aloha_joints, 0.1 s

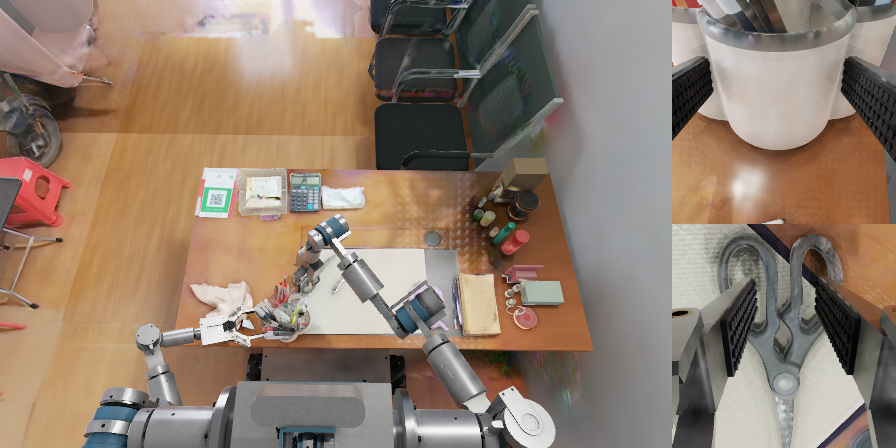R joints 159 -114 -125 -29 31 93 -94, 449 70 35, 0 14 -99, 73 68 10, 35. L joints -74 -102 66 -112 -66 101 92, 298 182 51, 25 -91 -34, -96 -27 0, 74. Camera 55 -37 1365, 41 0 -91, 1 -100 0
[-1.289, -1.780, 1.155, -1.951, -1.157, 1.762, 1.601, 0.79, 2.776, -1.996, -2.176, -0.515, 0.541, 1.621, -1.647, 0.38]

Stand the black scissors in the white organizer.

[-1.289, -1.780, 1.155, -1.951, -1.157, 1.762, 1.601, 0.59, 2.776, -1.997, -2.177, -0.504, 0.542, 1.613, -1.650, 0.39]
